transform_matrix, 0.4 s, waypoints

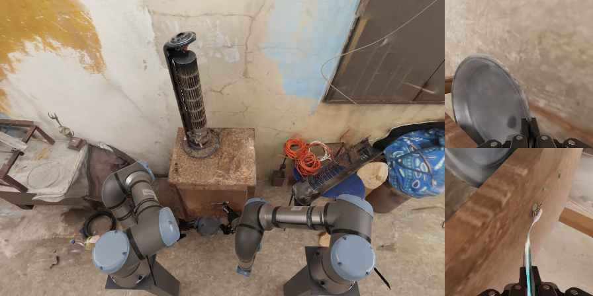R 458 40 -421, 81 43 -40, 11 56 82, 9. L 335 221 -495, 14 -62 -77, -15 75 -64, 6. Camera -184 -5 1149, 56 4 -83, 3 -100 -3
right matrix: -0.577 0.108 0.810 0.458 0.707 0.563 0.428 0.040 -0.409 0.820 -0.401 -0.421; gripper: 0.009
left matrix: -0.978 -0.152 0.143 0.335 -0.209 0.753 -0.624 0.221 -0.013 -0.640 -0.768 -0.495; gripper: 0.006

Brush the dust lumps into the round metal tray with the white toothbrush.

right matrix: -0.634 0.061 0.771 0.427 0.653 0.575 0.492 0.041 -0.413 0.816 -0.405 -0.421; gripper: 0.000
left matrix: -0.978 -0.153 0.144 0.335 -0.209 0.753 -0.624 0.221 -0.013 -0.640 -0.768 -0.495; gripper: 0.000
